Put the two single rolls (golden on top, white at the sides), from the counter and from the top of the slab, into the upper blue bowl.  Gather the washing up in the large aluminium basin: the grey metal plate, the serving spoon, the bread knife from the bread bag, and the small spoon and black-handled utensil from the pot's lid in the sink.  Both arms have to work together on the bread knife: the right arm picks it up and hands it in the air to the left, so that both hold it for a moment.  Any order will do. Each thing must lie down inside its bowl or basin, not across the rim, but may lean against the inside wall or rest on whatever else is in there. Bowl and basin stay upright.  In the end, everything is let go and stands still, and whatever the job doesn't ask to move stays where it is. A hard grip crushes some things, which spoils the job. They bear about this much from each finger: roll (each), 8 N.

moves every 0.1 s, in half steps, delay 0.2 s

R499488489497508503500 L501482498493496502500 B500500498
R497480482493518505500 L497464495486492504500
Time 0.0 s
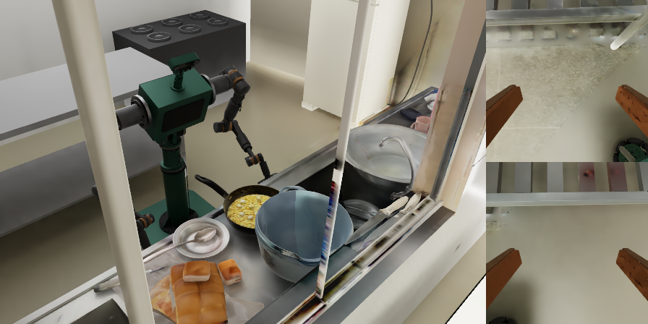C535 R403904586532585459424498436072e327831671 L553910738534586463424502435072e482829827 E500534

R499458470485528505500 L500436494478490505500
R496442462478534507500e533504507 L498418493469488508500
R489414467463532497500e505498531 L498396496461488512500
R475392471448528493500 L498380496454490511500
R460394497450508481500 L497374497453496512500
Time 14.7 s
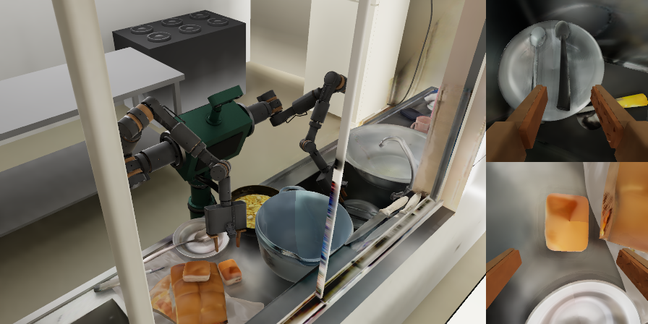C535 R487776512504592460410486459072e423663555 L617811617556578473450506414033e603694681 E500550

L510520498
L501506501
hold
hold
R503516497492498500500 L510512495501498499500
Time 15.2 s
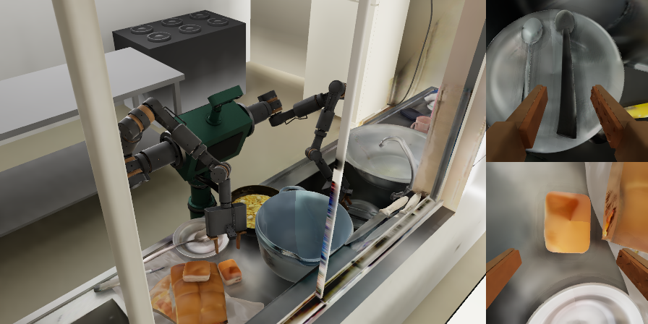C535 R487776512504592461410486459072e426664557 L621816616556579474450507413033e607702679 E500550

R504532493486498501500 L519524490
R501550490482498502500 L528540487
R503562484477498501500 L535550485
R500552482486498504500 L531546490
R499540480 L525538493
R500532482 L521532492
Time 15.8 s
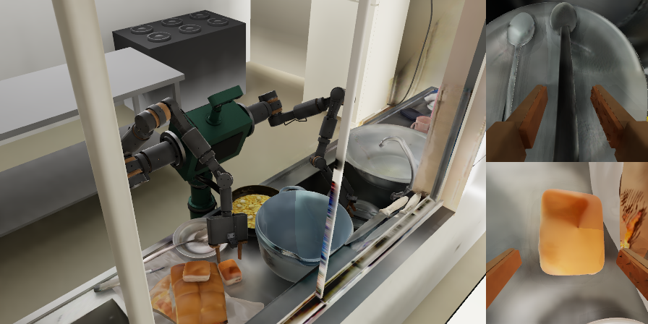C535 R488789508504585447410479461072e437668564 L628826613557578475451507413033e609709676 E500550

R501528484e521516497 L517526493
R500516492500500500487e513508504 L508514497500498500467
R497504497499500499487 L503506500500498500467
R500500500500500500494 L500502500500500500477
L500500500500500500483
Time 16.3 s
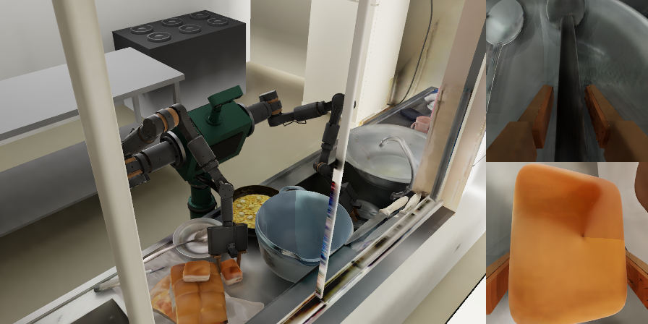C535 R488794505504585447410479461064e442672563 L632831612557578475452507413020e610714675 E500550

L500500500500500500483
L499500501500500500483
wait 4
R500486500 L494488497
R500472500 L489478498
R500450500 L480460495
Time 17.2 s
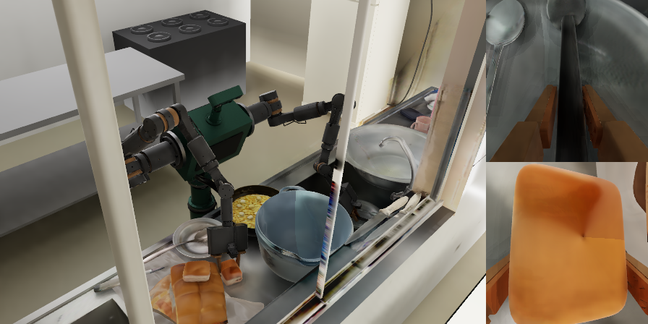C535 R488793505503585447410479461061e440670563 L631830612557579475453507412017e610712675 E500550

R500432500 L471446496
R501418499500496497500 L458430505
R501410499501494499500 L444418514
R499394499506488497500 L436410520
R496382499507480495500e399462493 L432406525
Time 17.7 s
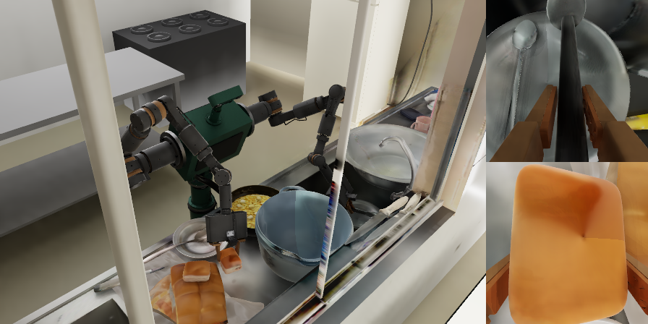C535 R487775504504585447412478459061e427663563 L622815614557579476453507412017e604700678 E500550

R494374497507478495500e398468494 L431402526
R494374497508478497500 L433402526
R496394499508480497500 L449394521500506497490
R496408499506484497500 L463386518500510497490
R496432499504488498500e465494500 L481378507499514499490e471440598
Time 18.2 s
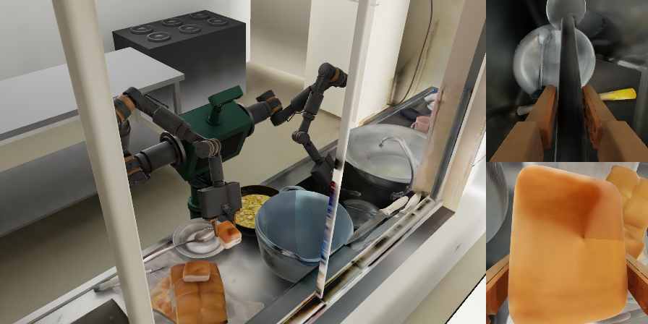C535 R486743504516588455422483440061e406656560 L604790622556579476451508413017e593681688 E500550

R499456499503492497500 L495378503497516500490e483456606
R499478499 L499390504497512500490
R499494499 L500400503496512499490
L500432500497508500490
L500458500499504499490
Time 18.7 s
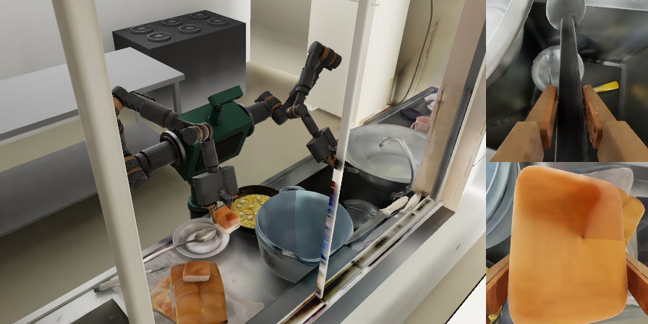C535 R485733504519589459426486435061e398656559 L601761623553578468440508421017e586668708 E500550

L500480500
L501494499
hold
hold
hold
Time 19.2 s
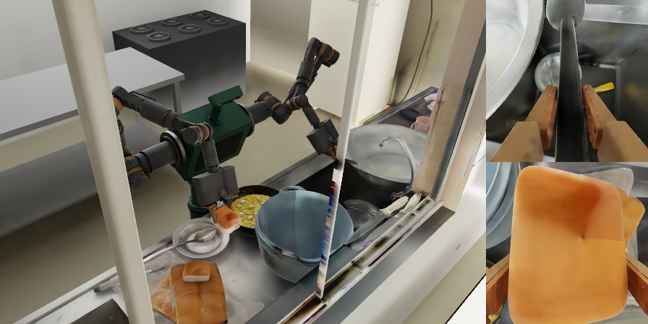C535 R485733504520589459426486435061e400656558 L601756624553578467439508421017e586668715 E500550

R517498505501496501500 L513498506
R534498510503494500500 L526496510
R559498518504488498500 L553490518
R573496523506482500500 L579486525
R597496530507478498500 L600488535499498504490
R612496533508476497500 L609490541
R618496536510474498500 L613498547
